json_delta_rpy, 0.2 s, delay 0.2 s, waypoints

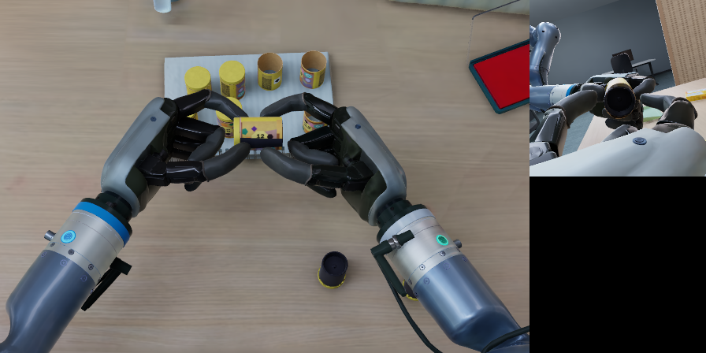R 334 -6 203, 7 97 23, 96 0 -29, 43, tips 16 50 143, 12 128 146, 1 82 87, -17 76 79, -36 79 73. L 335 15 204, 14 -93 35, 96 3 -29, 30, tips 12 54 145, 15 120 143, 21 79 98, 37 78 84, 54 84 80. Camera -8 2 879, 41 -1 -91, 0 -100 1

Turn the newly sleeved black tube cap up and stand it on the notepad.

{"right": {"position": {"x": 9.6, "y": -6.9, "z": -6.8}, "rotation": {"roll": -0.5, "pitch": -0.2, "yaw": 0.0}, "grip": 0.53, "thumb": {"thumb_x": 0.0, "thumb_y": 0.5, "thumb_z": 0.1}, "index": {"index_x": -0.1, "index_y": -0.5, "index_z": -0.1}}, "left": {"position": {"x": 11.3, "y": 16.4, "z": -6.0}, "rotation": {"roll": 0.0, "pitch": 0.0, "yaw": -0.5}, "grip": 0.27, "ring": {"ring_x": -0.1, "ring_y": 0.0, "ring_z": -0.1}}}
